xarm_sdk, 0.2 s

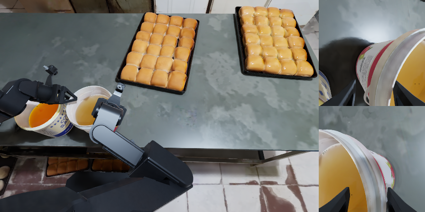R 358 -184 170, 51 28 -81, -20 -88 -43, 44. L 402 -15 171, 27 -45 -85, -17 -89 42, 43. Camera 78 -391 754, 45 2 -89, 3 -100 -1
right.set_servo_cartesian([358.0, -183.5, 170.3, -152.2, -23.3, -24.9])
right.set_gripper_position(374)
left.set_servo_cartesian([402.1, -14.6, 170.9, 153.7, -18.6, -2.0])
left.set_gripper_position(366)

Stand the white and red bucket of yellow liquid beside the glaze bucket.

right.set_servo_cartesian([365.0, -204.0, 224.1, -153.4, -24.8, -18.1])
right.set_gripper_position(378)
left.set_servo_cartesian([408.4, -9.0, 225.7, 153.9, -20.0, -10.3])
left.set_gripper_position(375)
